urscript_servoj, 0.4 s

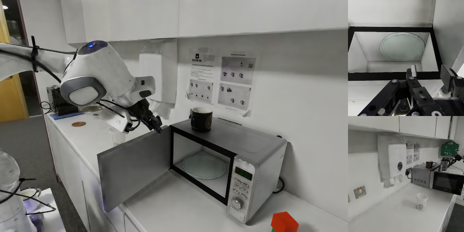R joints 15 -33 -47 -129 1 135 -37, 468 -284 316, 60 10 -80, -10 99 5, 41. Camera 107 -793 577, 63 71 -32, 75 -66 2
servoj([0.2702, -0.5837, -0.8250, -2.2574, 0.0125, 2.3479, -0.6518])
rq_move(137)

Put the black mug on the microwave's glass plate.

servoj([0.8223, -0.3696, -1.3352, -1.9498, 0.3443, 2.4352, -0.9959])
rq_move(92)
